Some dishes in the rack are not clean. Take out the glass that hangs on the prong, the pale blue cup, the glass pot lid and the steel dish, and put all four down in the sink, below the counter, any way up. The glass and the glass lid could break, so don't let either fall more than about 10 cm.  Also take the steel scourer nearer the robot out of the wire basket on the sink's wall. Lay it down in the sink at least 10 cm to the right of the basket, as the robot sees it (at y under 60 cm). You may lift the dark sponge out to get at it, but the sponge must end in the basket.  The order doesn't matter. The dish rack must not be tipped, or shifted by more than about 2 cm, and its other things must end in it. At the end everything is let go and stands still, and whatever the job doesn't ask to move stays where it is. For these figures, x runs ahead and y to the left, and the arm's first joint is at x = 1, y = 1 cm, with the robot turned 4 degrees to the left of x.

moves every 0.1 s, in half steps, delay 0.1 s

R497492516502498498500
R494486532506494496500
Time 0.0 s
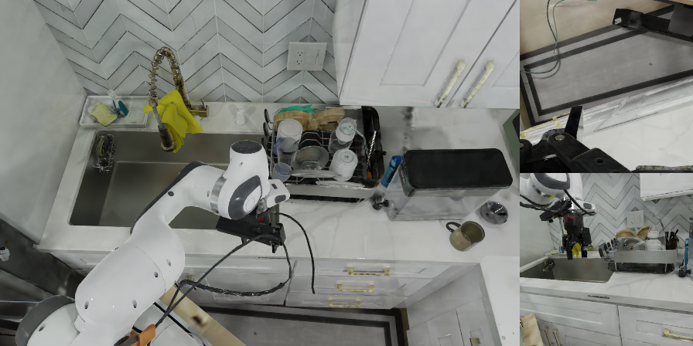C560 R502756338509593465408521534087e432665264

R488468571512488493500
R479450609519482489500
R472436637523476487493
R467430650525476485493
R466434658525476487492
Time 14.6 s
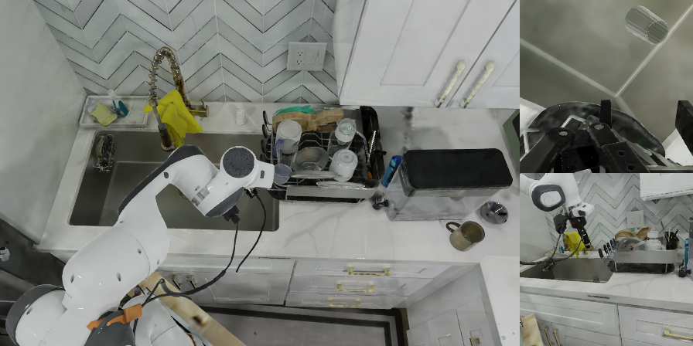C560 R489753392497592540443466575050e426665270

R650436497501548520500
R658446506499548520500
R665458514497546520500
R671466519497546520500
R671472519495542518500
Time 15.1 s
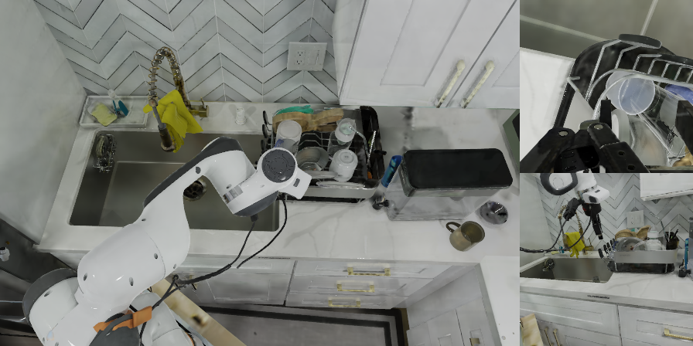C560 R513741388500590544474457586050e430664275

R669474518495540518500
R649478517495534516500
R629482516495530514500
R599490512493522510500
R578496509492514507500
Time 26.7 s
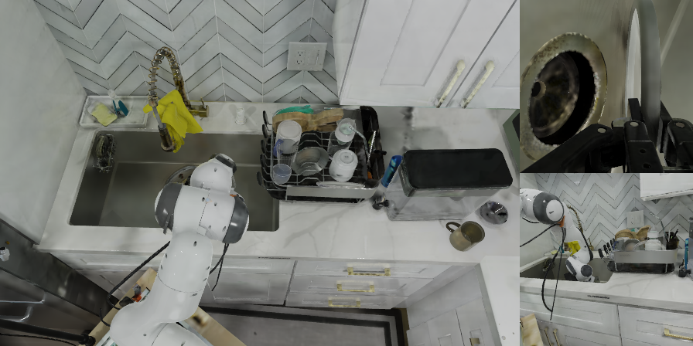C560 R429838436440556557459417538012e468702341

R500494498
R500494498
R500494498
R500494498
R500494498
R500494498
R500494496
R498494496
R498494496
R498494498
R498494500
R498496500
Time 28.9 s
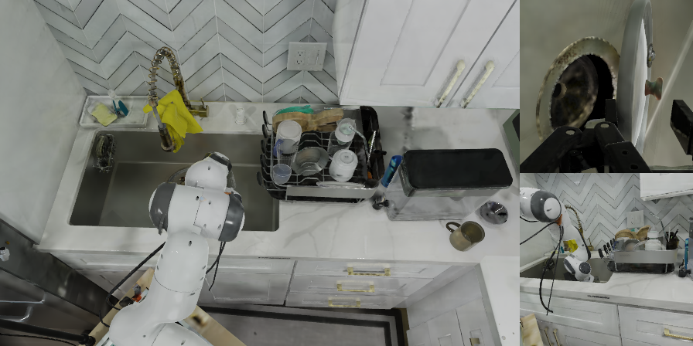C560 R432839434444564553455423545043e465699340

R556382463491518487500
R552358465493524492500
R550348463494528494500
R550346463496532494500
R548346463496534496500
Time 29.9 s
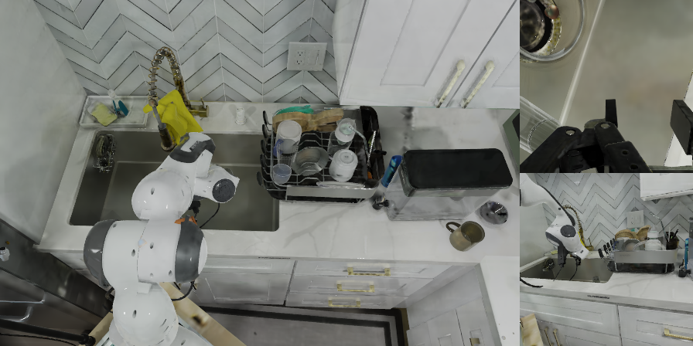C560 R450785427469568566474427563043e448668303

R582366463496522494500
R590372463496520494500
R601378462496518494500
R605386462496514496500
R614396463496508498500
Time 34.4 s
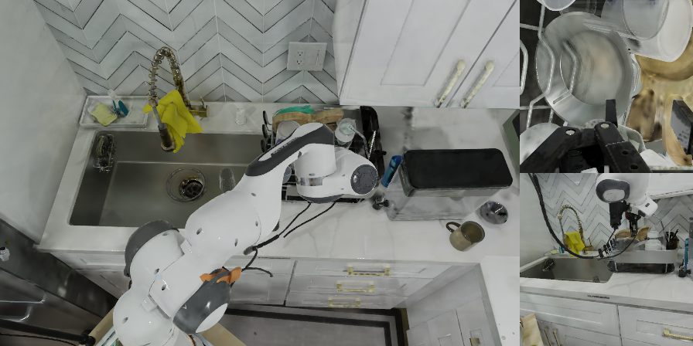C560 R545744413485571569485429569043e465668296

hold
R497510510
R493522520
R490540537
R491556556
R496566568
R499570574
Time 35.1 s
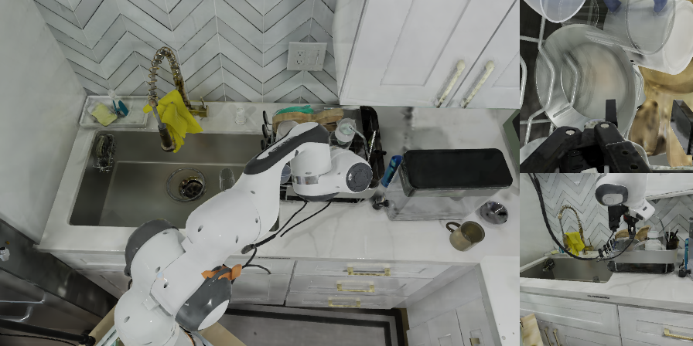C560 R542748416483572568484430570043e465669297

R504558568
R510542559
R517522547506502498500
R520508537506502498500
R520502531506502496460
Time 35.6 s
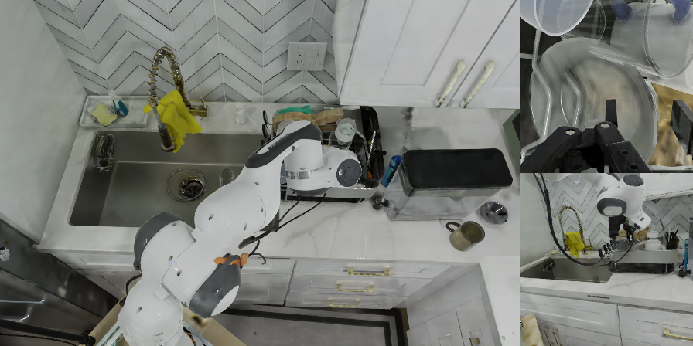C560 R539757422483573567485431571043e468671302

R518500527506502496460
R518502527506502498460
R516502525506502498469
R515504523504502498478
R511506517504502498488
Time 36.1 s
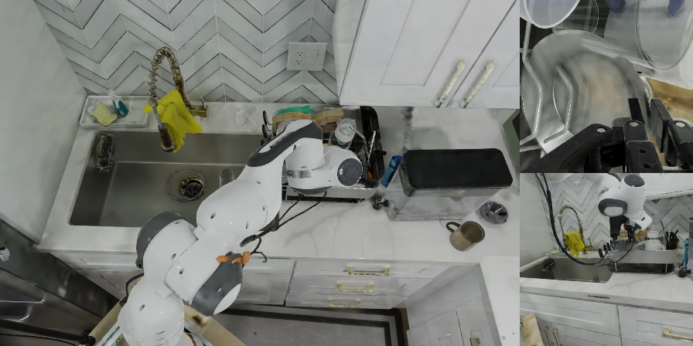C560 R541757425484571568485430570009e469672303

R507506508502500498494
R502506502500500500495
R502506500500500500495
R502506498
R502506498
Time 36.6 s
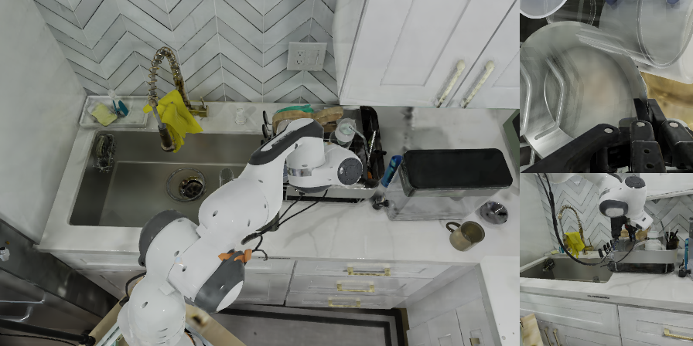C560 R542757426484571569485429569005e470673304

R502506498
R502504498
R502504498
R502504498
R502504498
R502504498
R502504498
R502504498
R502504498
R502504498
R504486496
R506466494
R509436491
R511408487
R502380472
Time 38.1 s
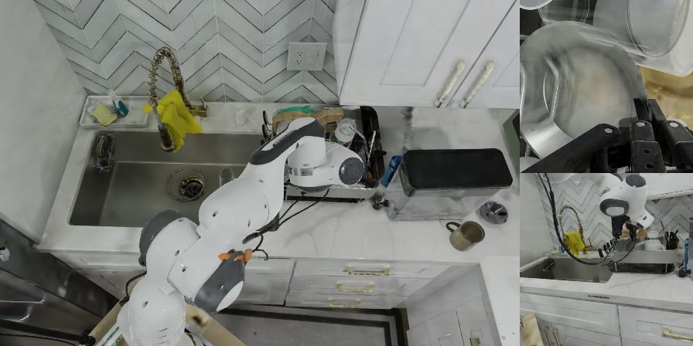C560 R544753427486569570484428568005e469672304

R491360453494498504495
R468366434492500504495
R451378421490500503495
R413410411486502503495
R380438402480502503495
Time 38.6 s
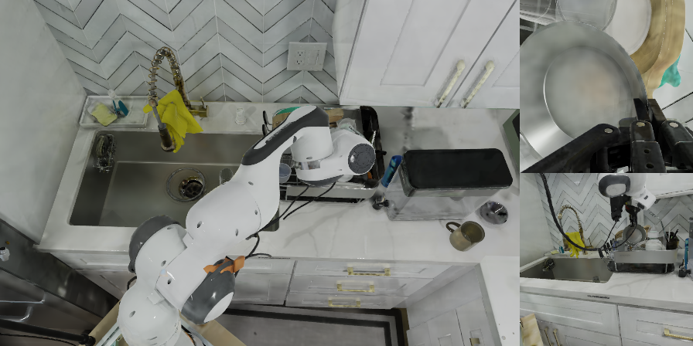C560 R544734424486569571483428567005e465669298

R350460393476502501495
R331468387476502501495
R321470385474502498495
R319474379474504498495
R319484381472506496495
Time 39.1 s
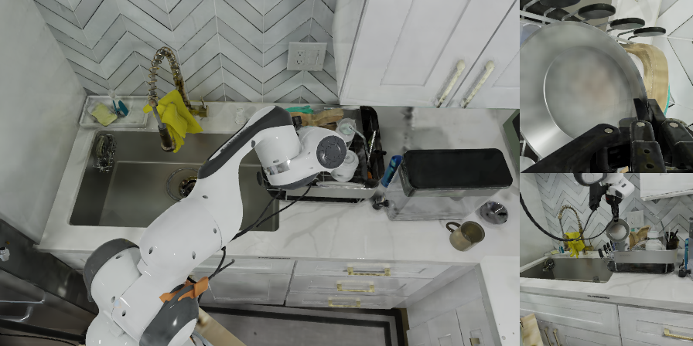C560 R519725411485576563482435574005e447664283

R321496385470506496495
R324516397466506494495
R327534407464508492495
R338560426461508490495
R347578441459510489495
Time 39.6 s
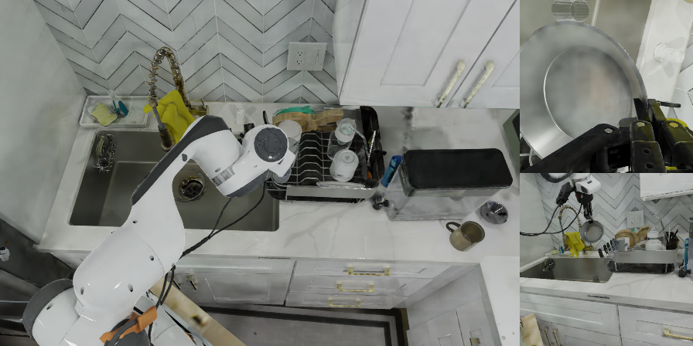C560 R487726401486585551480447583005e431664270

R368600460455510487495
R385614475455510487495
R411630487455510485495
R432640494457510485495
R460652500459510485495
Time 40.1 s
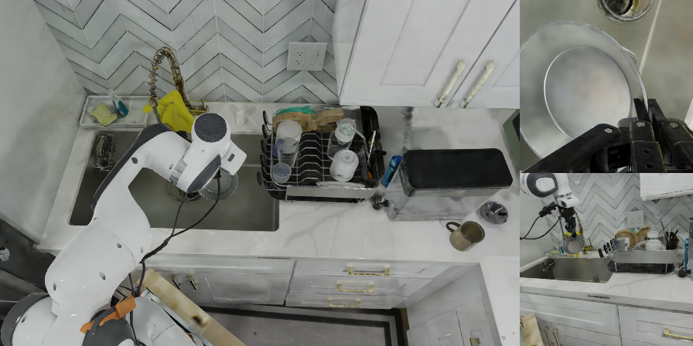C560 R464744400489594531479467592005e426665271

R480658503461510486495
R500664502463510486495
R510664503465510486495
R520662503467508488495
R526660504467508488495
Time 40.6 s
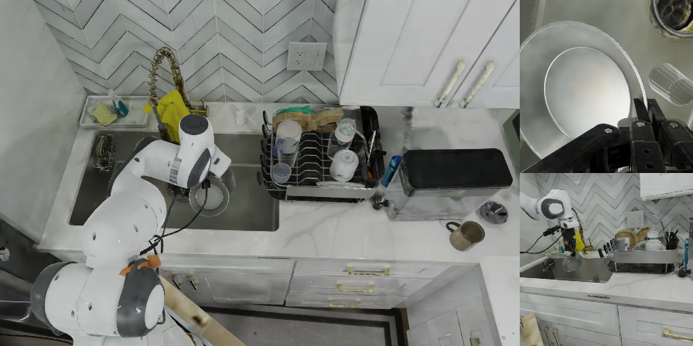C560 R457774401495599509479490597005e436664287

R532656508469508490495
R535654510471508490495
R535654512472506492495
R537654512474506492495
R539654512475506490495
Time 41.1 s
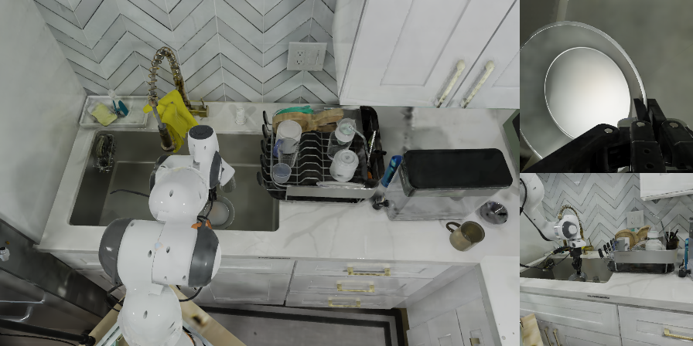C560 R461808401499599489480511597005e459674311

R537654514475506488495
R535650514477506489495
R533644512477506487495
R531616510483504487495
R527590510489504487495
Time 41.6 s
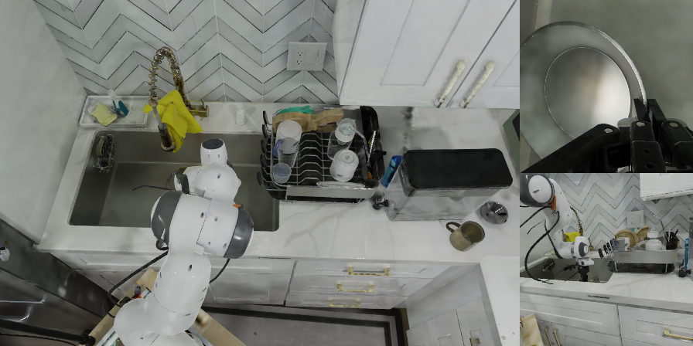C560 R464839401499597476481524595005e472691330

R525556510493502488495
R525532510497502488495
R523508509499502488495
R524492507501502488495
R522484505501502488495
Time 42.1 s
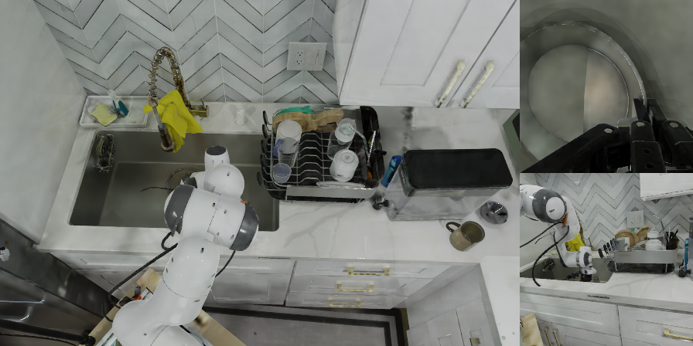C560 R464850402499596472482527595005e474701338

R522482503501502488495
R522482501501502488495
R520482501501502488495
R516482499501500490495
R512482497498500492495
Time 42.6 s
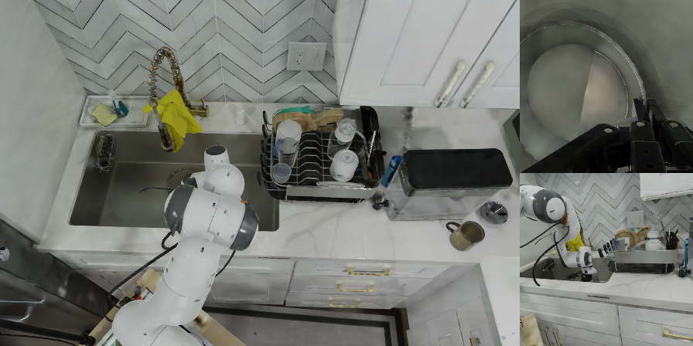C560 R466850403502596473483527595005e474701338

R508484495
R506484494
R504488494
R502492494
R500498494
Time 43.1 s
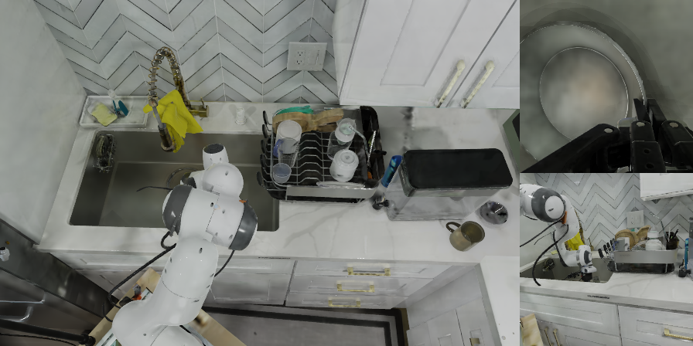C560 R467848403505596473484528595005e473700337

R498502494
R496504494
R496502496
R496502496
hold
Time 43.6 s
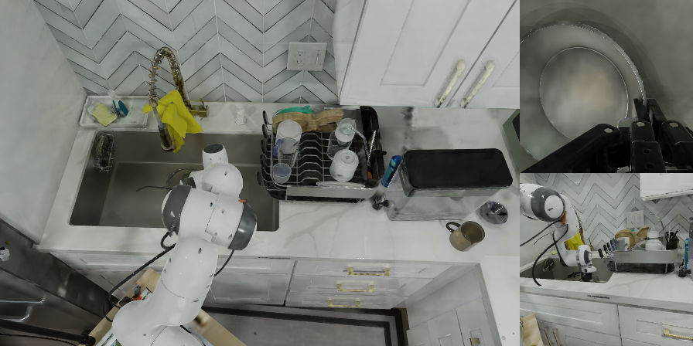C560 R467847403505596472484528595005e473700337

hold
hold
hold
hold
R500500502502500502525
R500500502502500502525
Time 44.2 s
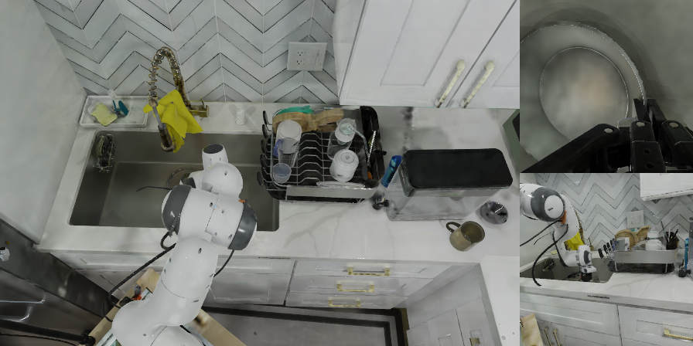C560 R467848402505596472484529594005e473700337

R500500502502500502524
R498500502502500502515
R498502500502500502506
R498504500
hold
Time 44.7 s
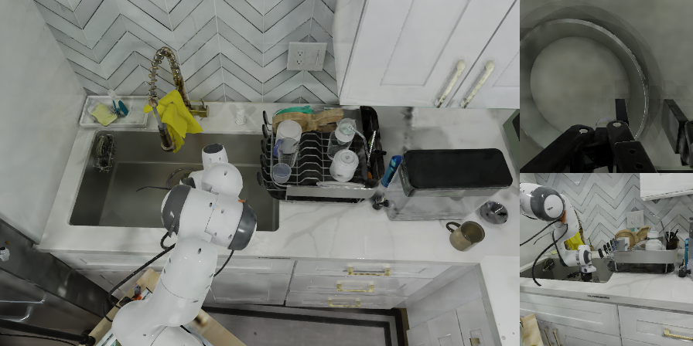C560 R467847403505596472484528595030e473699337

hold
hold
hold
hold
hold
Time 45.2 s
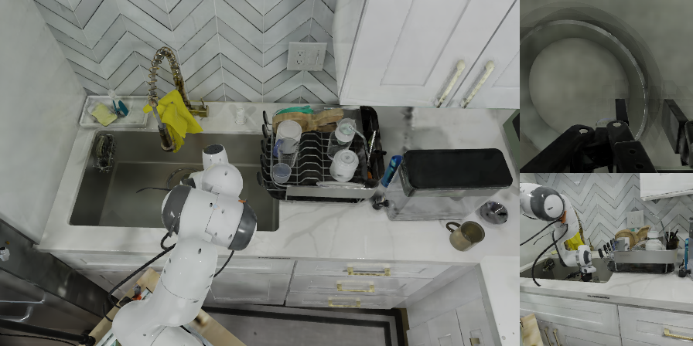C560 R467848402505596473484527595030e473699337

R498476508498500500505
R495450516498500500505
R491404513502496502509
R489364509502490504500
R489336491504484504510
R490324471506478504506
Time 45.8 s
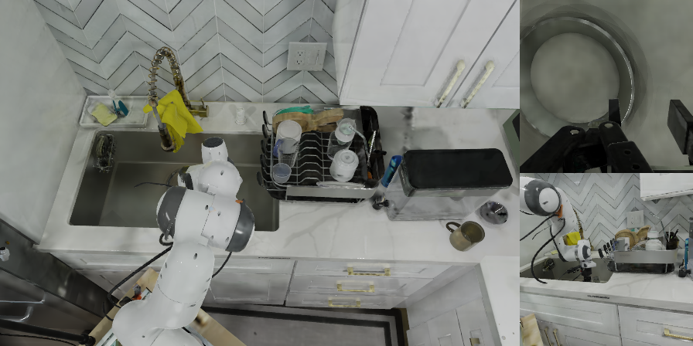C560 R467837406504597476482524595040e471693332

R491322455508476504511
R491324445508474504506
R500326442510472505512
R508328442512470503507
R523330445514466503510
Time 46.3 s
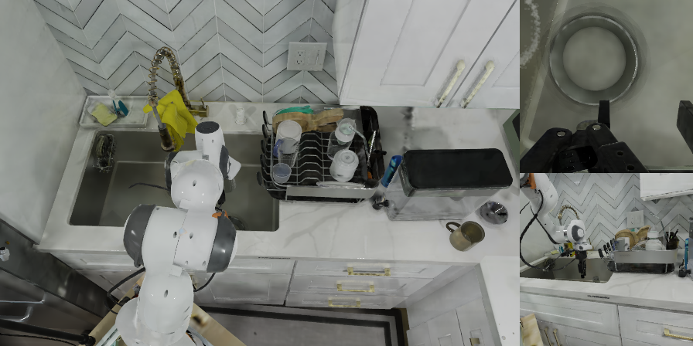C560 R465806404501599485468514594055e461675314

R537332446516464503500
R553338449516462505506
R563344454518460507500
R577352459520458507500
R584360463521456509500
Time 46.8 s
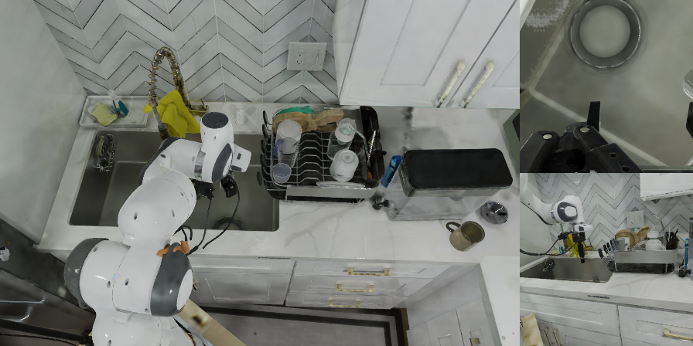C560 R474777398499600498448501585065e444665293

R594370468521454511500
R598378472523452513500
R603386480523450513500
R605390488525448516500
R606406500525448516500
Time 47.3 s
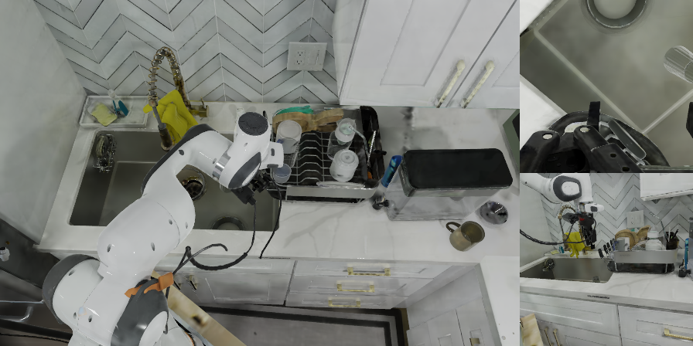C560 R494755392492599514427485567065e438663283

R606420508525448518500
R603452522523448517500
R600480534523448517500
R593522548521450517500
R587554557521452519500
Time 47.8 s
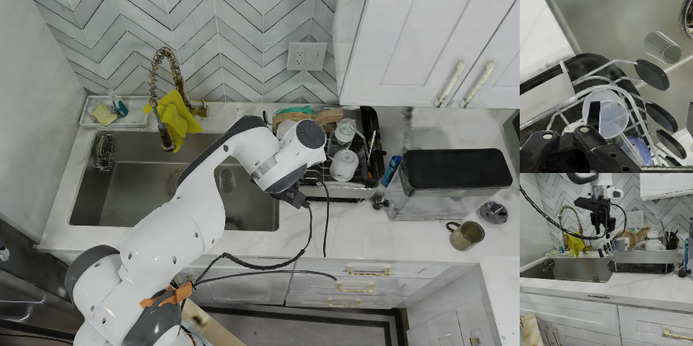C560 R514743390481594527413471539065e446664285

R574568561517456517500
R564570560515460517500
R549552551511468513500
R535532542509476511500
R520512529505484508500
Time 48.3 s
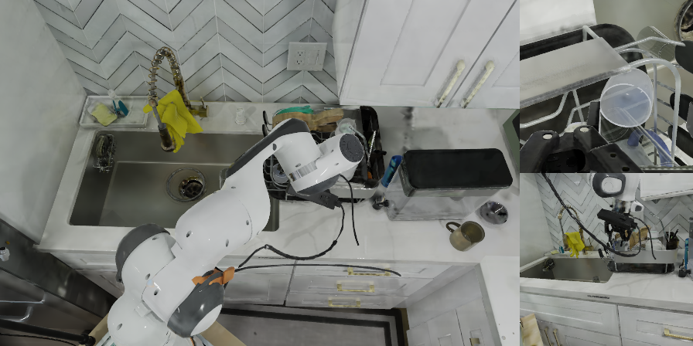C560 R526755397468590531409462516065e462667295

R509498521502490506500
R503492514500492506500
R501492512500494506500
R499496510500494506500
R499498510500494506500
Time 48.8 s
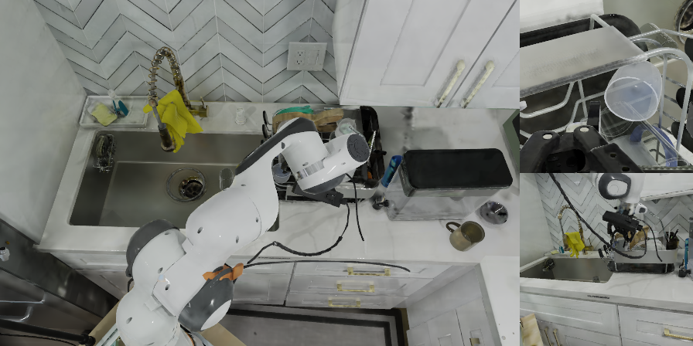C560 R528756399466589531409461512065e466669297

R501500510500494506500
R504502508
R504502506
hold
hold
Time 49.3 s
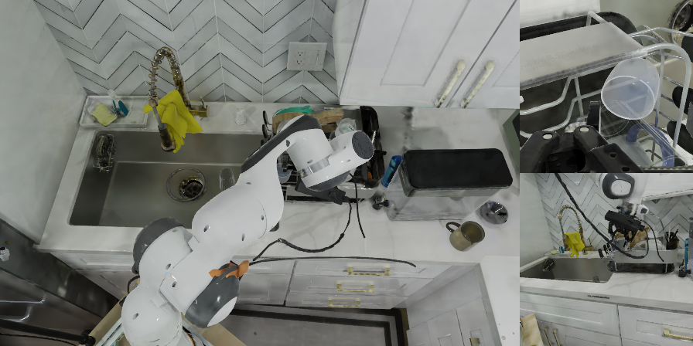C560 R528756400463588530409459510065e468670298

hold
R496498498
R496498498
R496498498
R496498498
R496498498
R496498498
R498498496
R498498496
R498498496
R498500496
R496502496
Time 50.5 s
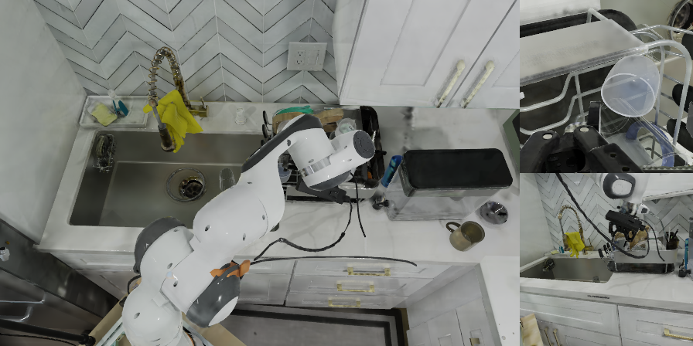C560 R528756401463588530409459509065e468670299

R496504496
R496504498
R498502498
hold
hold
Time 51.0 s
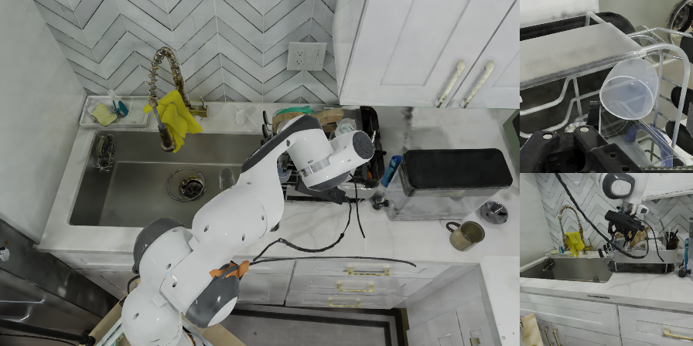C560 R528756400463588530410458509065e468670299

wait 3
R499512510500490498500
R499522518500478498500
R496538526500464498500
R498554534498456500500
R496568536496460500500
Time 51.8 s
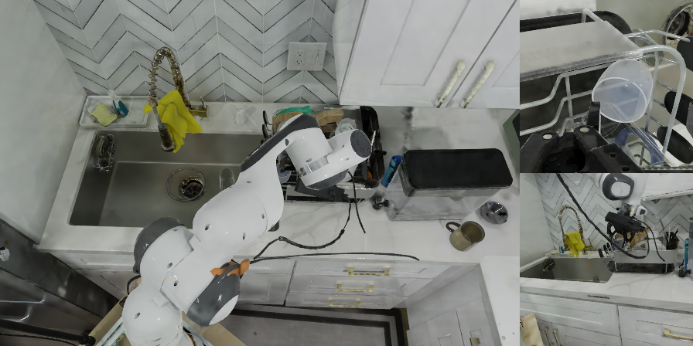C560 R525758401461587528409459500065e469671300

R496578538496468500500
R490580533496478498500
R488578529496486496500
R495564524496490494500
R499552518496494494500
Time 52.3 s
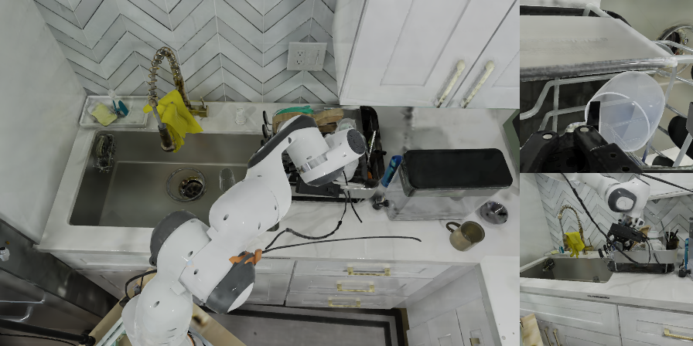C560 R521769406455586522411456488065e475675305

R505538512496494492500
R509526509496496492500
R510520507496496492500
R512518507496496492500
R512518507496496492500
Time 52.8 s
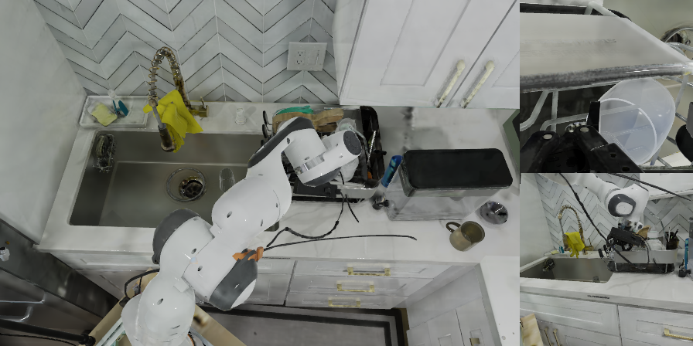C560 R520773407454586522411456487065e475676306

R512518507496496492500
R508516506498496494460
R508512504498498496460
R508506502498498498460
R508504500500500500460
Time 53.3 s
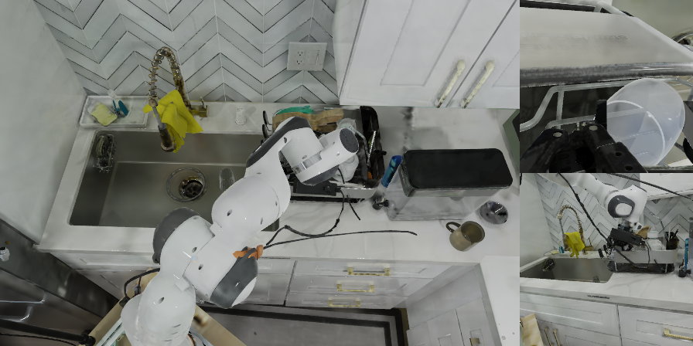C560 R520774408457588520410459486056e475676307

R508504500500500500460
R508504500500500500460
R508504500
R508504500
R508504500
R508504500
R508504500
R508504500
R508504500
R508504500
R508504500
R508504500
R508504500
R508504500
R514488497
R520472493
R533440486
R541410480
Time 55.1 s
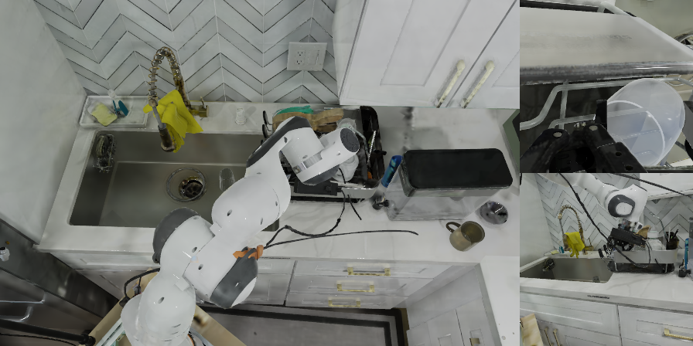C560 R521774407457588520410460486056e475676307

R532384476
R518368473
R484362473498502502490
R456360473496504500490
R425380479494506498490
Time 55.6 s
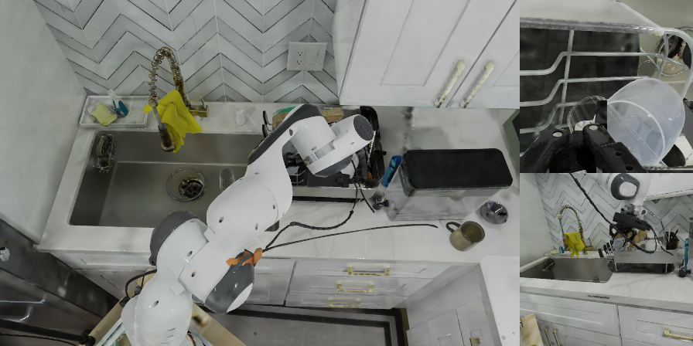C560 R525753405459588521409461484055e472674304

R405400486492508496490
R376438494489512491490
R356470497487516487490
R346502503485518483490
R343522506487520479490
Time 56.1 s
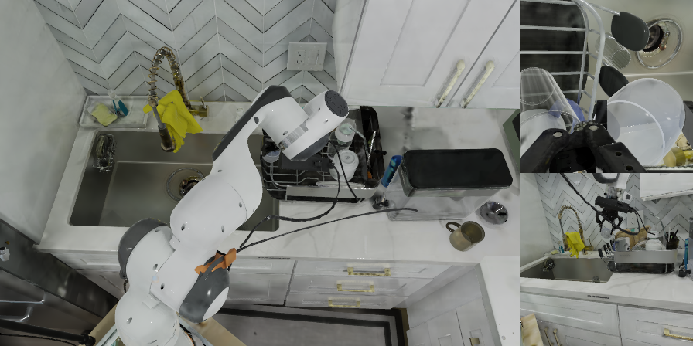C560 R508741408464591520407465489055e462668298

R349544505487522477490
R355558505487524477490
R372578502489522477490
R386592503489522479490
R406610502491520481490
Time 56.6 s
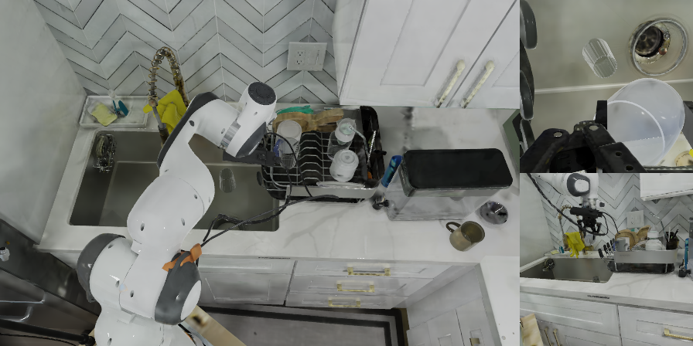C560 R479751414478596516403478500055e449665294

R422622505493520484490
R440634506493518488490
R451642509495516490490
R465650512495514492490
R473654514494512494490
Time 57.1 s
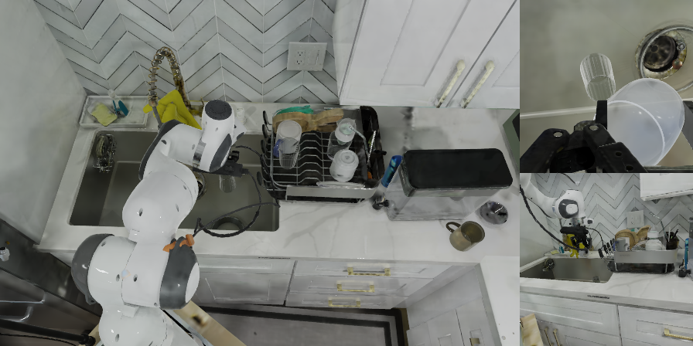C560 R465774416489598513401488507055e448666298

R479656517496512496490
R483658517496512498490
R485658517496510500490
R489658517496510500490
R493658518496510498490
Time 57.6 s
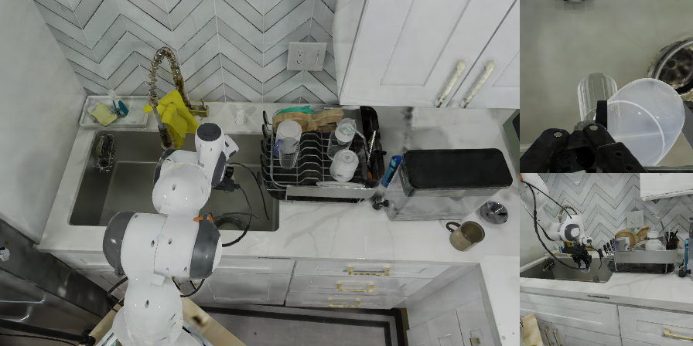C560 R460803418493599512401492510055e457673313

R495660520496512498490
R495654522496512498490
R497650524496512498490
R503626522498510498490
R509604521498508498490
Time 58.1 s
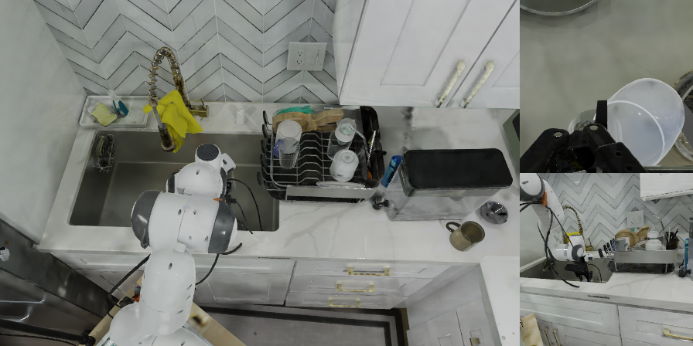C560 R457832419494599511401493512055e462686329

R513576517498508498490
R515554515498508498490
R515530513498508498490
R515514511498508498490
R513504509500508498490
